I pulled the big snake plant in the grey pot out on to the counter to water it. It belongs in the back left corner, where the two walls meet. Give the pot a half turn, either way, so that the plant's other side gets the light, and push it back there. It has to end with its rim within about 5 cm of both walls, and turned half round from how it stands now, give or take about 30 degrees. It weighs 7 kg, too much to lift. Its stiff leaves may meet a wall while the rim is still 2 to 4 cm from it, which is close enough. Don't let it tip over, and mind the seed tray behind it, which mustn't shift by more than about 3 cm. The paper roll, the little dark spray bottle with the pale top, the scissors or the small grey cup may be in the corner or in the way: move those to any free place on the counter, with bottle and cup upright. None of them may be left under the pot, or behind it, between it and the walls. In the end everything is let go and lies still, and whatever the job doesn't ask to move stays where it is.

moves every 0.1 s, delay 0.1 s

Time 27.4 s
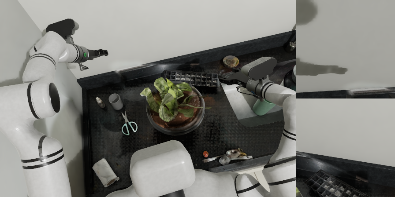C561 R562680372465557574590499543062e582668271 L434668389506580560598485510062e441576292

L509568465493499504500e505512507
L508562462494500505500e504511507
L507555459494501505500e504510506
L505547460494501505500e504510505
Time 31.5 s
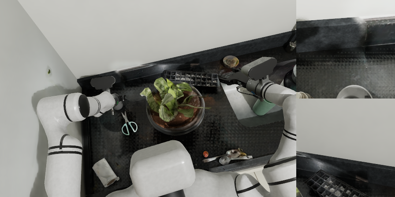C561 R562680372465557574590499543062e582668271 L440722373496584555600500508005e442604302

hold
hold
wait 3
L500485497500499500496
L500471495
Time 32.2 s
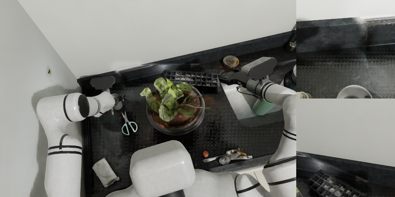C561 R562680372465557574590499543062e582668271 L440722372496584554600500508006e442603302

L498467488502495500496
L496473479502492501496
L499487482500495500496
L500492483501495500496
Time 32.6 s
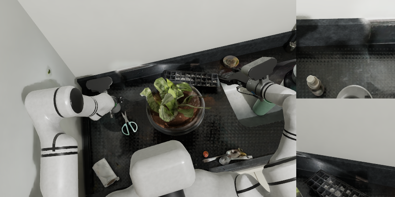C561 R562680372465557574590499543062e582668271 L440714365492584553599500515006e443592300

L497494475502492500496
L498498464500491500496
L496497465500491501496
L496496467501491501496
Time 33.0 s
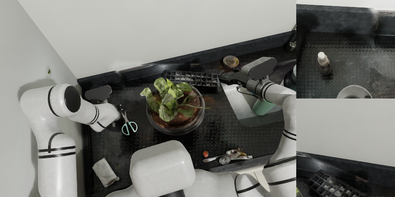C561 R562680372465557574590499543062e582668271 L439712351485584552596500528005e444589299

L498497466501491501496
L498498480501494501496
L498499479500495501496
L498498473501492500496
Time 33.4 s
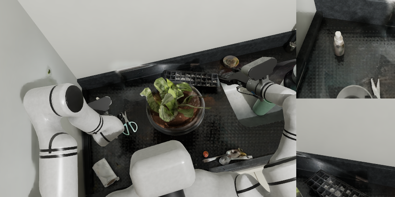C561 R562680372465557574590499543062e582668271 L438712340479584551592500539005e446589299

L498500463500491500496
L499499478500496501496
L498501479500496501496
L498501474501493501496
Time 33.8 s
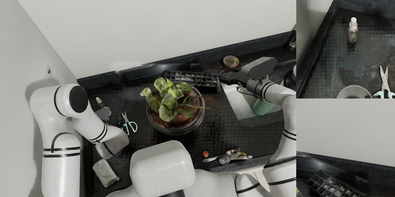C561 R562680372465557574590499543062e582668271 L438712329474584549588499548005e448591299

L497504467499492501496
L498503481500496501496
L499507489501498501496
L499511490500498500496
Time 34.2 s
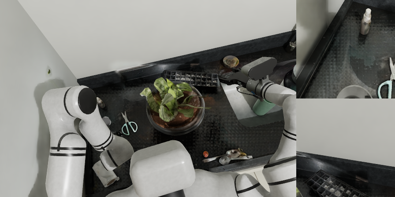C561 R562680372465557574590499543062e582668271 L438713320470583547584499555005e451595300

L499513487499498500496
L499509492
L500508497
L500508500
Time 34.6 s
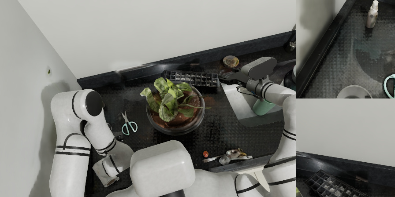C561 R562680372465557574590499543062e582668271 L438718316470584545583500556005e452600301

L499507502
L498506501
L499505502
L499505502501499501496
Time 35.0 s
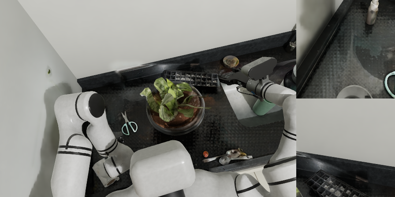C561 R562680372465557574590499543062e582668271 L438721316470584545583500556005e452603302

L499505502
L499504501
L499502501
L498500502
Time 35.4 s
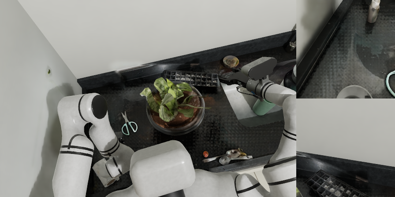C561 R562680372465557574590499543062e582668271 L438722316469584545582500557005e453605302

L499500502
hold
hold
hold
hold
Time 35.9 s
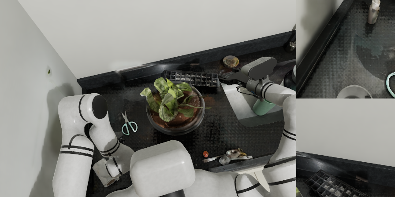C561 R562680372465557574590499543062e582668271 L438722316469583545582500557005e453605302

hold
L500500500500500500540
L500500500500500500540
L500500500500500500539
L500500500500500500519
L500500500500500500507
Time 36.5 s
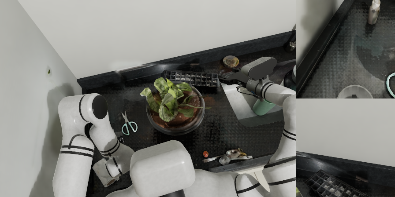C561 R562680372465557574590499543062e582668271 L438722316468583545582500557050e453605302

hold
hold
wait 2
L499486503
L498472507
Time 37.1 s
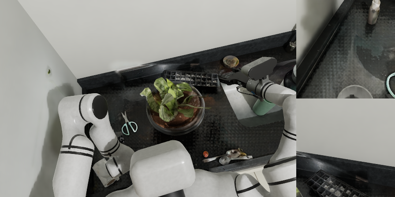C561 R562680372465557574590499543062e582668271 L437721316468583545582500557052e453604302

L495471521500498499500
L493478531
L493485529502497499500
L492491529502497499500
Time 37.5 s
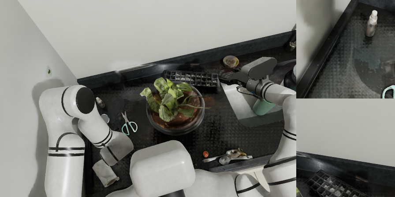C561 R562680372465557574590499543062e582668271 L435713324468584544581501558052e450592300

L491496532500497500500
L489496539501497500500
L495497528
L494498526501497499500
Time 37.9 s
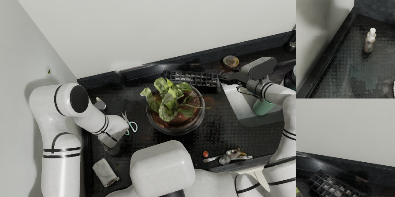C561 R562680372465557574590499543062e582668271 L431711337466584544580500560052e448588299

L492500530
L491499537502497500500
L494500526
L495501520
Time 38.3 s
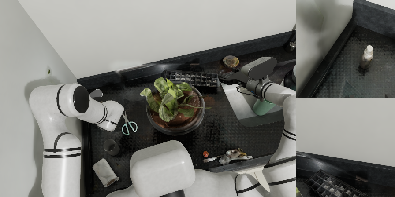C561 R562680372465557574590499543062e582668271 L427711349465583543578500563052e449589299

L494501518499498499500
L495500517
L497500514
L496501510
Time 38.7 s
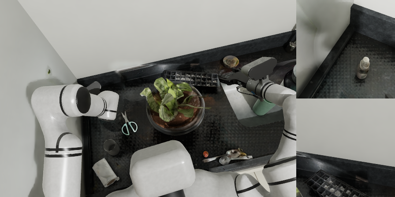C561 R562680372465557574590499543062e582668271 L425710355465584542577500564052e448590299

L496501508500498500500
L497501506
L499502505
L498502504
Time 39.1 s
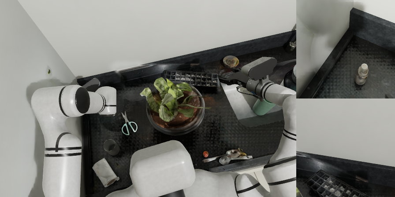C561 R562680372465557574590499543062e582668271 L424710358464584542576500565052e447592300

L498501505
L498501505
L498500503
hold
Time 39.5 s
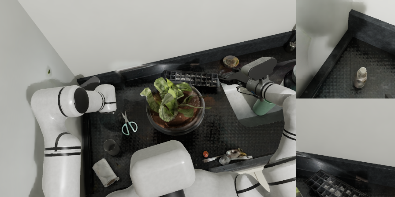C561 R562680372465557574590499543062e582668271 L423711360464584542576500565052e446593300

hold
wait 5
L491504512
L482508523
L476509526
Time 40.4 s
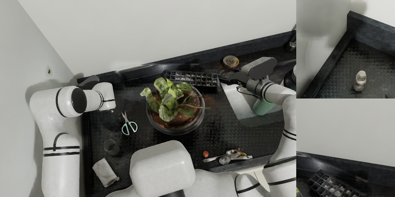C561 R562680372465557574590499543062e582668271 L420712365465584542577501564052e443596301

L479514522
L483517519
L489514511
L495515503
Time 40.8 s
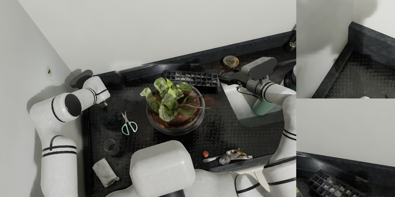C561 R562680372465557574590499543062e582668271 L412716373464584542576500565052e437606302

L499517500
L502518499
L502511499
L502509499
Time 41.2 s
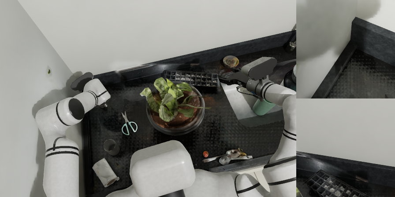C561 R562680372465557574590499543062e582668271 L412721373464584541576500565052e437611302

L502509500
L502509499
L502508500
L501507500
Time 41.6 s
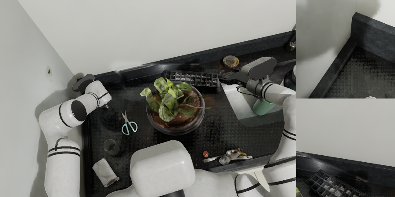C561 R562680372465557574590499543062e582668271 L412724373464584542576500565052e437614302

L502508499
L502508499
L502506500
L502503500
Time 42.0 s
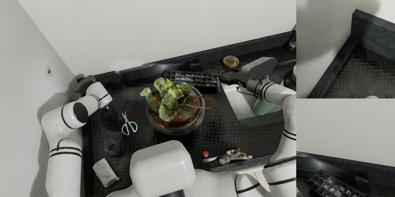C561 R562680372465557574590499543062e582668271 L412726373464584541576500565052e437616301

L502502499
L502501499
L501501499
hold
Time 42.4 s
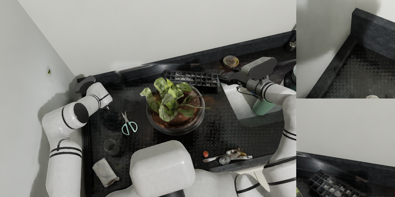C561 R562680372465557574590499543062e582668271 L412726373464584541576500565052e437617301

L501501500500500500460
L501500500500500500460
L500500500500500500461
L500500500500500500476
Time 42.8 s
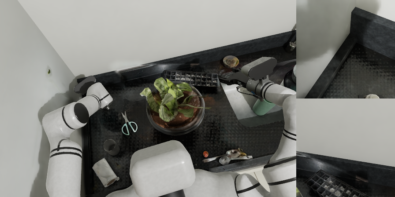C561 R562680372465557574590499543062e582668271 L412727373464584541576500565025e437616301

L500500500500500500476
L500500500500500500476
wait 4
L500482500
L500465500
L498452504
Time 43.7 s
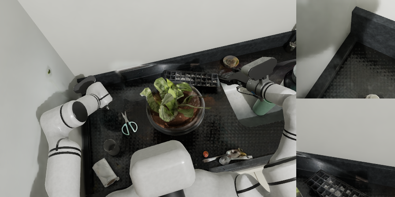C561 R562680372465557574590499543062e582668271 L413723372465584541576500565025e437613301

L499452504
L500454501
L500455500
L500464487501497500490
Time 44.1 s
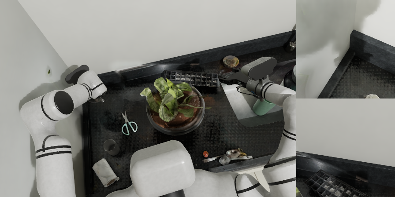C561 R562680372465557574590499543062e582668271 L412704372464584541576501565025e435596299

L500472476501494500490
L501485466500494500490
L502492466500495500490
L503497464499495501490
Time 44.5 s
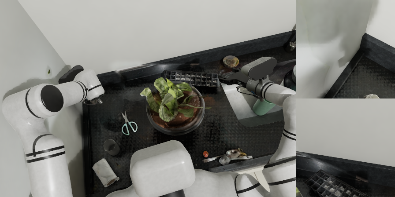C561 R562680372465557574590499543062e582668271 L412697359461584538569500573025e437584296

L503498478
L503498477500498500490
L501498469501495500490
L502499463499495500490
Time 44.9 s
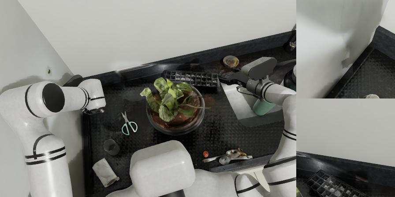C561 R562680372465557574590499543062e582668271 L413697348458583535563499578025e440579294

L503499475499498500490
L501499475500496501490
L501500469500494501490
L502502463499495501490
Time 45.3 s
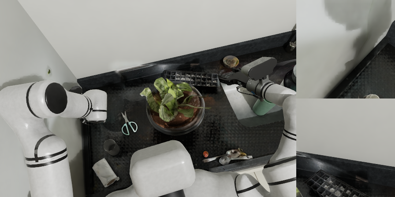C561 R562680372465557574590499543062e582668271 L415697336455584532557499582025e444576293

L501501477
L501510480499499501490
L501520478500496500490
L500518479
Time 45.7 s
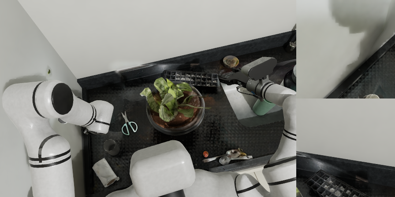C561 R562680372465557574590499543062e582668271 L415700327453583530551498586025e447578294

L500523490
L500531498
L502533496
L501530496
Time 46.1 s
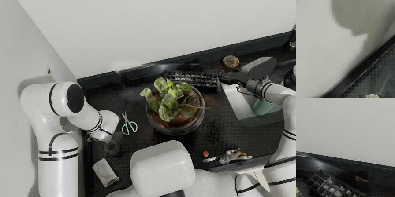C561 R562680372465557574590499543062e582668271 L415709325453584529551499586025e448585297

L501527498
L501524498
L501519499
L501513500
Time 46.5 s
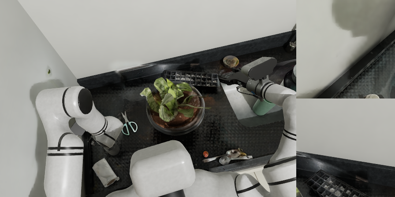C561 R562680372465557574590499543062e582668271 L415719324453584529552500586025e448595301

L500510500
L500509500
L500509499
L500508500
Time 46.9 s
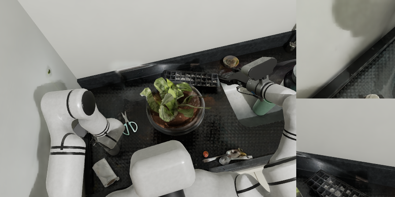C561 R562680372465557574590499543062e582668271 L416723324453584529552500586025e448599301

L499507500
L499506500
L499506500
L500506500
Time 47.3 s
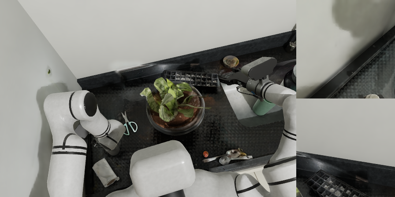C561 R562680372465557574590499543062e582668271 L416725324453584528552500586025e448601302

L500504500
hold
hold
hold
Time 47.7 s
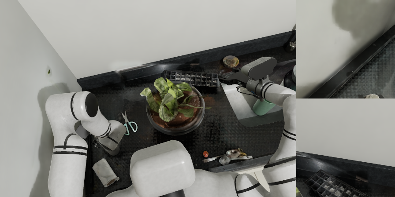C561 R562680372465557574590499543062e582668271 L416726324453584528552500586025e448602302

L499500500500500500528
L500500500500500500528
L500500500500500500524
L500500500500500500507
hold
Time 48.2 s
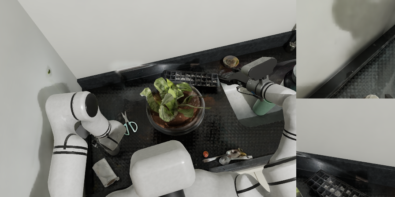C561 R562680372465557574590499543062e582668271 L416726324453584528552500586052e448602302

hold
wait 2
L500485500
L500471500
L505466503499501499500
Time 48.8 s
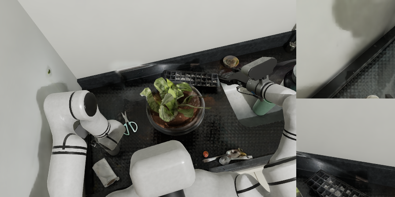C561 R562680372465557574590499543062e582668271 L415723323453584528552501585052e448599301

L510470503498503497500
L519478504496506494500
L525484503493508493500
L531489505492510491500
